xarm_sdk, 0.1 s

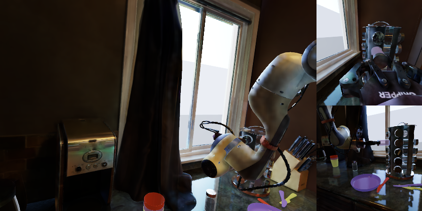R 528 -222 240, 26 -97 -3, -97 -26 0, 44. Camera 32 588 525, 86 -50 -10, -50 -86 8
arm.set_servo_cartesian([528.1, -222.2, 240.4, -178.1, -88.5, -76.8])
arm.set_gripper_position(425)

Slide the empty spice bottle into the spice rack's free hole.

arm.set_servo_cartesian([532.3, -229.5, 240.4, -174.9, -88.5, -80.1])
arm.set_gripper_position(31)
